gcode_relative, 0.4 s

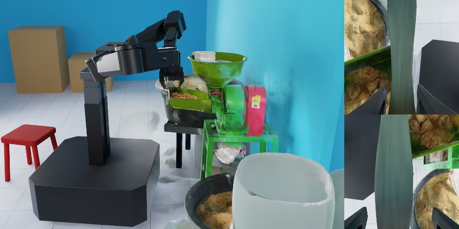R 307 -153 727, -4 39 -92, 99 14 1, 65. L 282 -10 724, 8 -63 -77, -99 -13 0, 32. Camera 488 -1762 1181, -10 93 -34, 99 11 0

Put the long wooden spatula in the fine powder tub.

T1 G91 G1 X0.7 Y-0.3 Z0.1 A0.0 B0.3 C-0.1 S0.0
T2 G91 G1 X0.6 Y0.6 Z-0.4 A0.3 B-0.1 C0.0 S0.0
